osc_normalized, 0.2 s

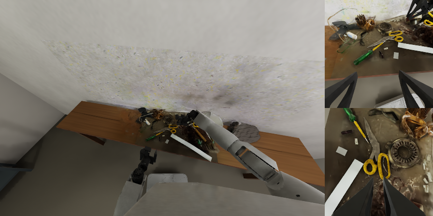R 581 -96 126, 5 56 -83, 100 -8 0, 18. L 328 148 170, 80 -26 -54, -29 -96 3, 79. Base. Camera 159 60 944, 60 0 -80, 0 -100 0

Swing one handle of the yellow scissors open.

[-0.011, 0.008, 0.009, 0.004, 0.002, 0.004, 0.60, 0.000, 0.000, 0.000, 0.000, 0.000, 0.000, -0.78, 0.000, 0.000, 0.000]
